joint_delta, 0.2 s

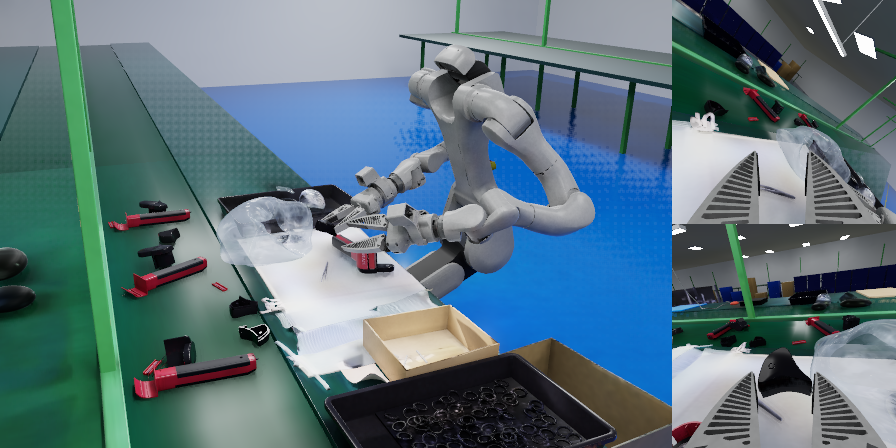R joints -137 -23 -13 -151 7 -9 -11, 338 -89 109, 91 26 -32, 24 -96 -12, 75. L joints 112 14 -37 -144 -61 60 -33, 368 141 166, 66 -71 -26, -43 -63 64, 61. Camera 982 1678 803, -33 -88 -34, -94 35 0

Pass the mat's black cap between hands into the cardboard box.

R543462533545527555574473 L471528512530487516481501
